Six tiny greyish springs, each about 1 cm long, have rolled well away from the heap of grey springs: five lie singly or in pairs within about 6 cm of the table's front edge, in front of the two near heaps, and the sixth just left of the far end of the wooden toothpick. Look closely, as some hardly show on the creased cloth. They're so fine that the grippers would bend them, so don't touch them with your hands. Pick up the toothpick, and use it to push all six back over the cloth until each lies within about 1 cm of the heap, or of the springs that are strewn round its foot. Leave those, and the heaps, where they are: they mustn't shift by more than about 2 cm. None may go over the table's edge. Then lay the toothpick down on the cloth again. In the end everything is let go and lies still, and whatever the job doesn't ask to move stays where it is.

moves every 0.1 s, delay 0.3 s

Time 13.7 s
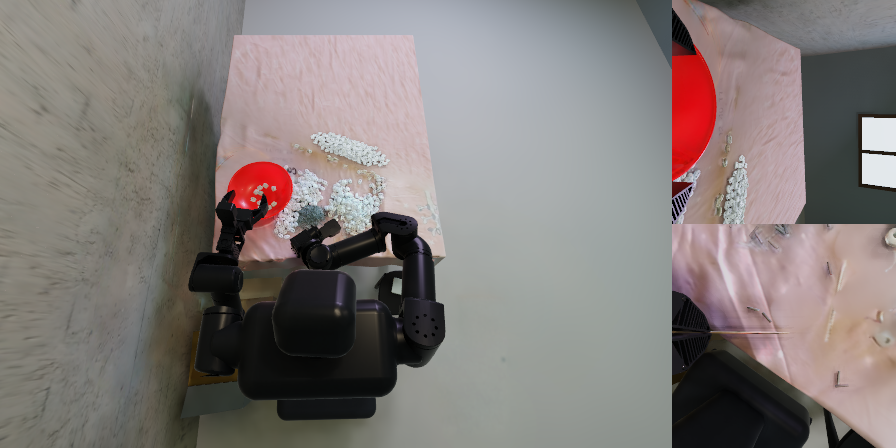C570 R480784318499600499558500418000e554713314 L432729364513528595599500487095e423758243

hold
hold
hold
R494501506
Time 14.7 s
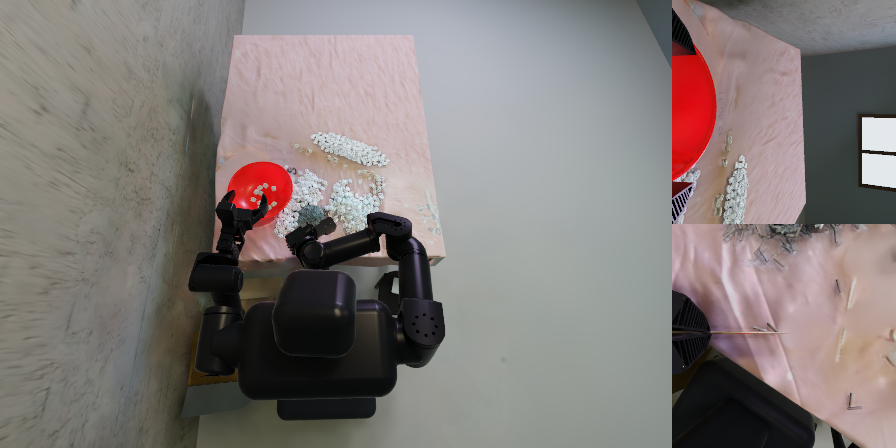C570 R476785322499600499556500417000e550714314 L432729364513528595599500487095e423758243

R494500508500502500500
R493500509500503500500
R492499510500503500500
R495500506
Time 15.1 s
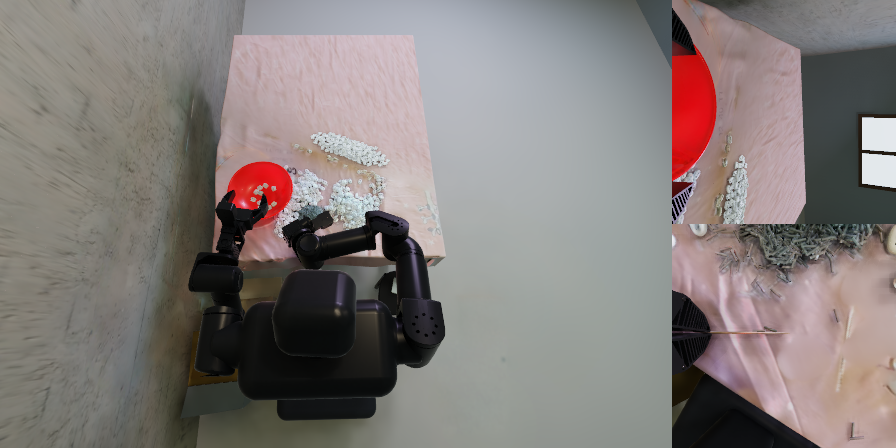C570 R472785327498600499553500415000e547714314 L432729364513528595599500487095e423758243

R497500505500501500500
R497499505500502500500
R496499506
R496499506500502501500
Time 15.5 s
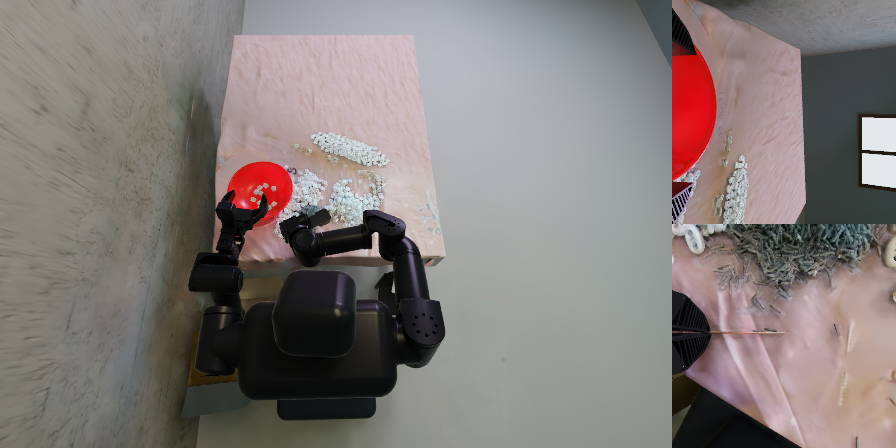C570 R470785330498600499551500414000e545714314 L432729364513528595599500487095e423758243

R496499506
R496500505499502500500
R497500503
hold
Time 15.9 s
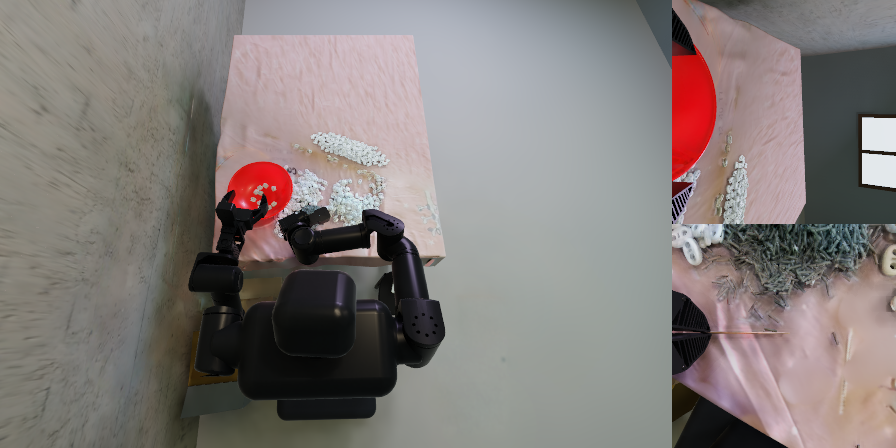C570 R469785332498600499549500413000e544714314 L432729364513528595599500487095e423758243

hold
hold
R504495497500498500500
R508491494500497500500
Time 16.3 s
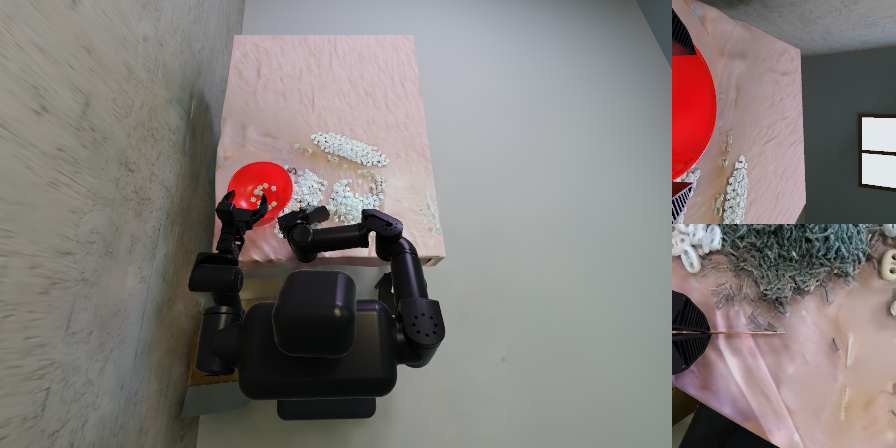C570 R469785333498600498547500412000e543714314 L432729364513528595599500487095e423758243

R521491492500491501500
R531494490500486501500
R527497493500489500500
R525498491500488500500
R530499490500485500500
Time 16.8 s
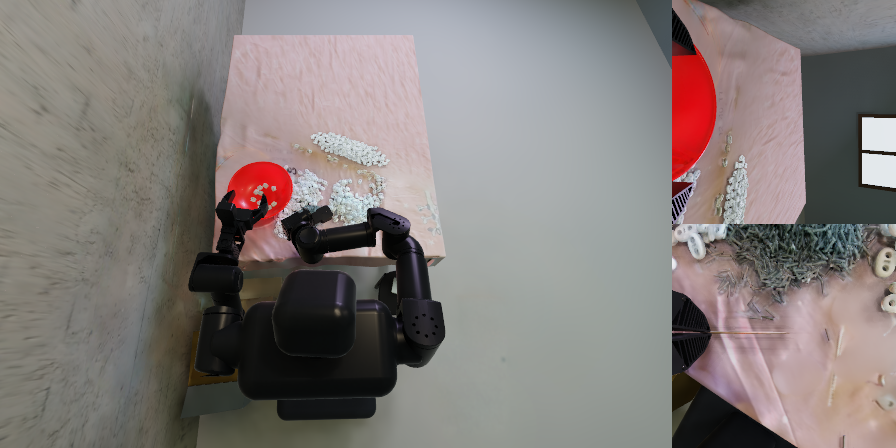C570 R474783330497600498555500417000e549712315 L432729364513528595599500487095e423758243

R526500493500489500500
R525500492500488500500
R531500490500485500500
R527500493500489500500
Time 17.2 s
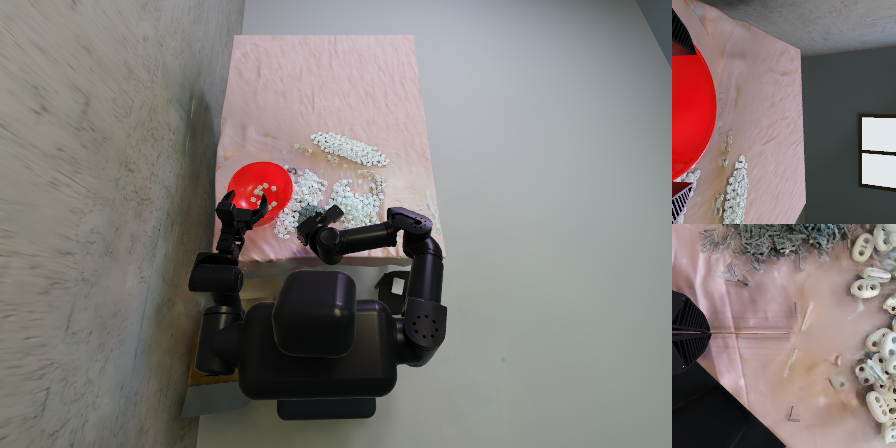C570 R485782327498600497569499428000e564710314 L432729364513528595599500487095e423758243

R525499492500489500500
R530499490500485501500
R526500493500489500500
R526500493500489500500
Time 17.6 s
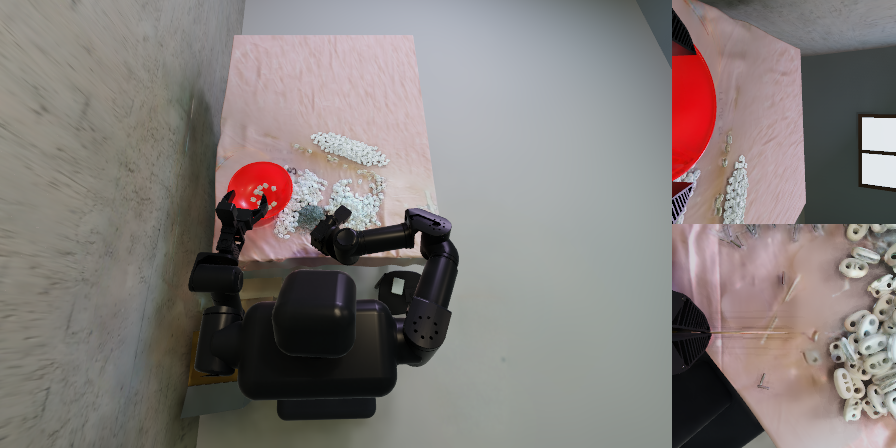C570 R495782323498600496581499441000e576707312 L432729364513528595599500487095e423758243

R530500490499485500500
R527500493499490500500
R525499493500490500500
R530500491500485500500
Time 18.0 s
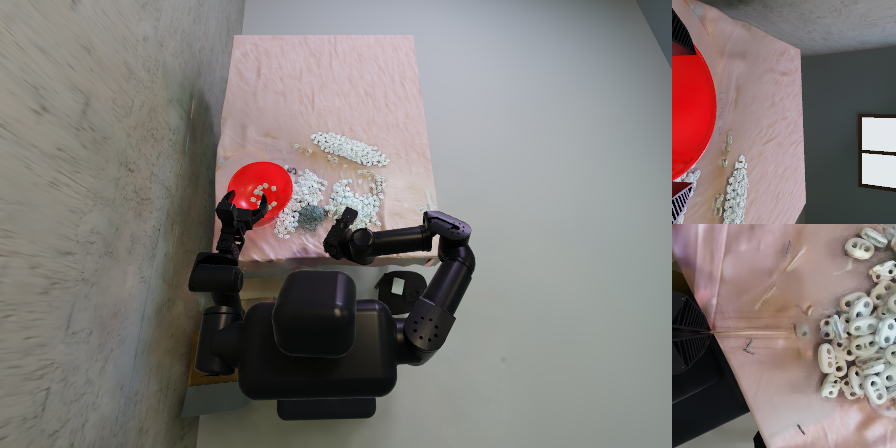C570 R506782319498600495591499458000e588703307 L432729364513528595599500487095e423758243

R526500493500489500500
R526500495500490500500
R530500494500486501500
R526500496500489500500
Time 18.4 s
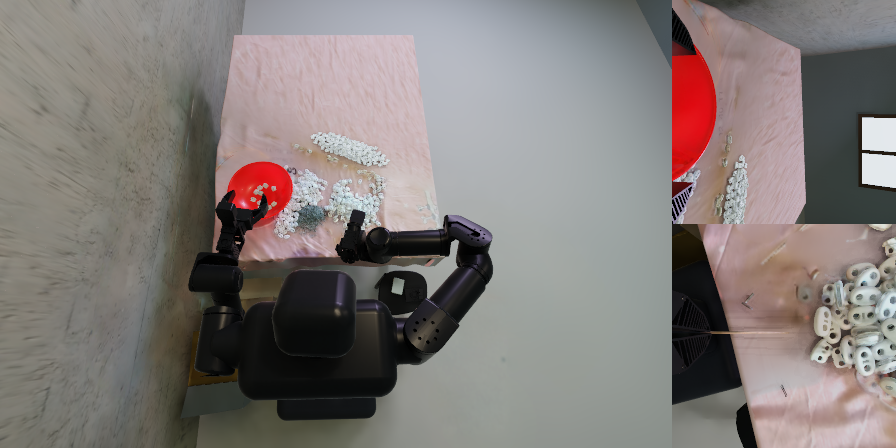C570 R517782315499600494597499475000e598699301 L432729364513528595599500487095e423758243

R522501499500492500500
R521501501500491500500
R522502502500492500500
R516501502500494500500
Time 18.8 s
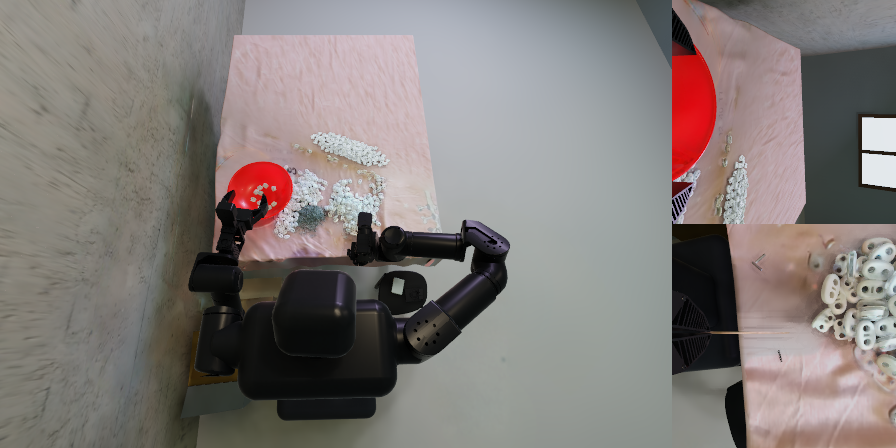C570 R527782312500600493600500491000e606695295 L432729364513528595599500487095e423758243

R512501501500496500500e504492497
R509502502500497500500e502493499
R509503503500497499500
R508504503500498500500
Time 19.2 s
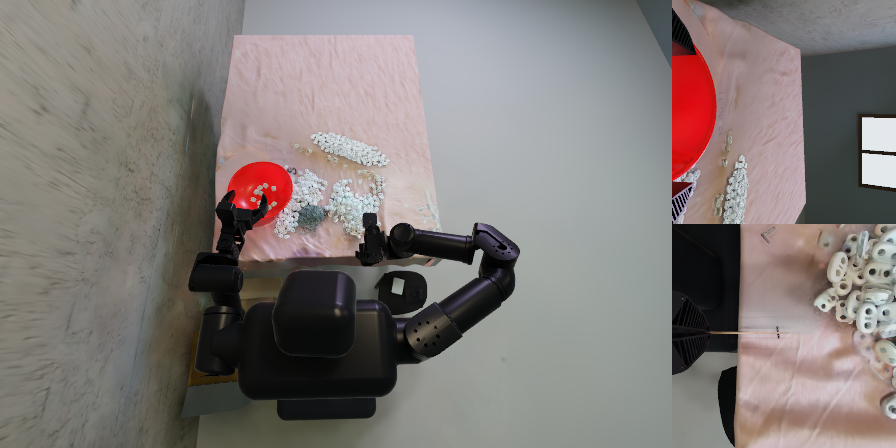C570 R534782312500600493600500502000e609693291 L432729364513528595599500487095e423758243

R507503503500498500500
R507503502500498500500
R503504502
R502505501
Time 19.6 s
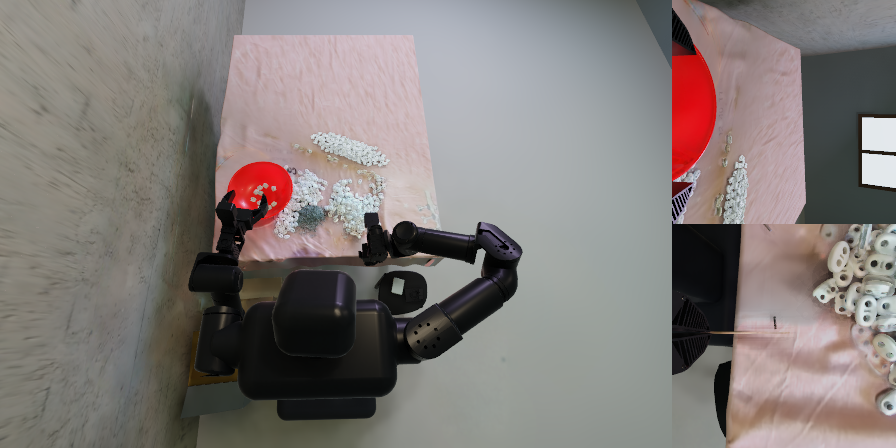C570 R537784313500600493600500507000e610691291 L432729364513528595599500487095e423758243

R500503500
hold
hold
hold
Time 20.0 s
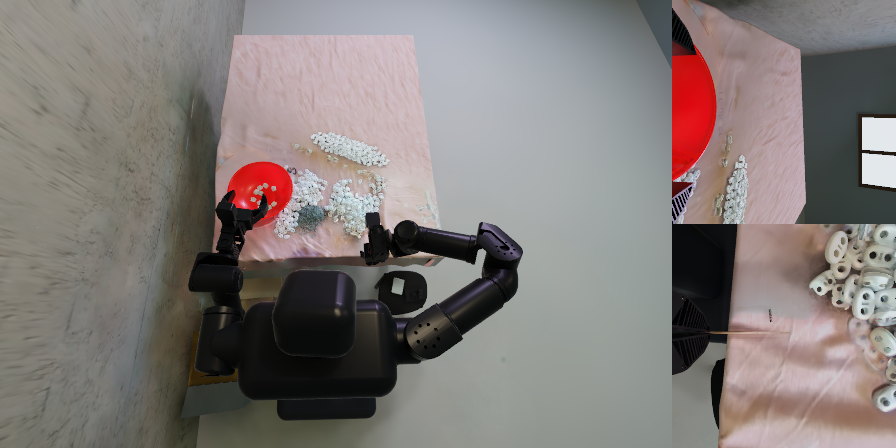C570 R538785314500600493600500508000e610691291 L432729364513528595599500487095e423758243

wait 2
R490501498
R480500497499501500500
R475499496499502500500
R475499498500503500500
R475499498500505500500
R476499499500507500500
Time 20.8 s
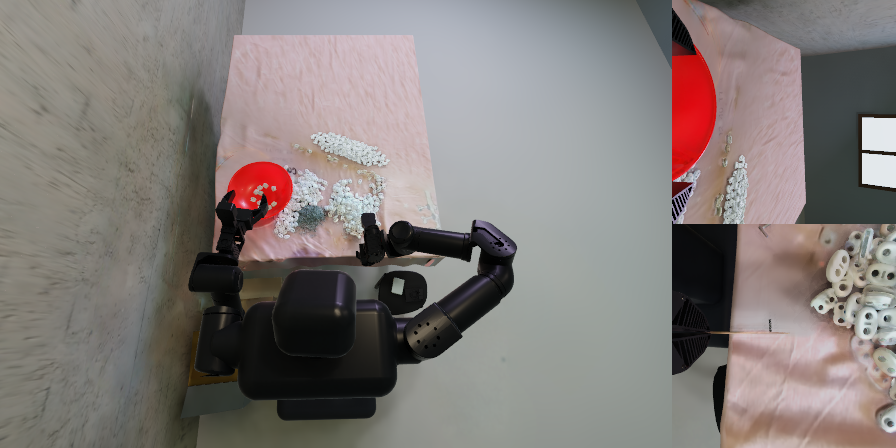C570 R533785313501600492600500507000e607692294 L432729364513528595599500487095e423758243

R479499503500508500500
R480499506500508501500
R482499507500508501500
R483499505500509500500
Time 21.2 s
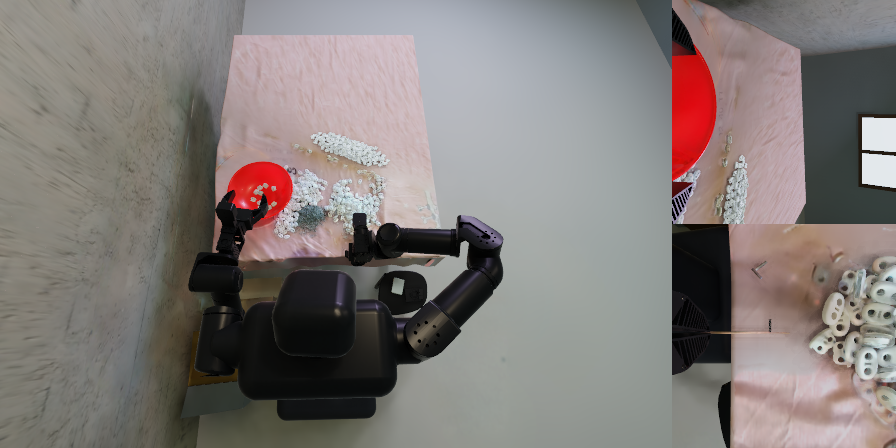C570 R524785313500600492600500498000e602695299 L432729364513528595599500487095e423758243

R484500503501510500500
R484501502502509500500
R485500502502509500500
R484499503501509500500
